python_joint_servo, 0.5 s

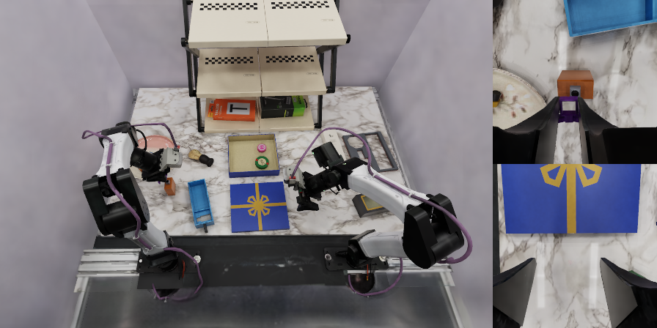R joints 26 75 43 -39 -38 -60, 189 -124 69, -4 67 -74, 100 5 0, 69. L joints 18 91 68 -73 33 106, 263 330 99, 7 -53 -84, -100 -8 -3, 19. Camera -179 54 929, 51 -1 -86, -1 -100 0
right.servo_j([0.446, 1.302, 0.746, -0.675, -0.662, -1.056])
right.gripper.move(0.069)
left.servo_j([0.322, 1.591, 1.192, -1.282, 0.572, 1.851])
left.gripper.move(0.019)

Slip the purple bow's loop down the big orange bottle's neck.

right.gripper.move(0.070)
left.servo_j([0.321, 1.586, 1.184, -1.309, 0.604, 1.843])
left.gripper.move(0.004)
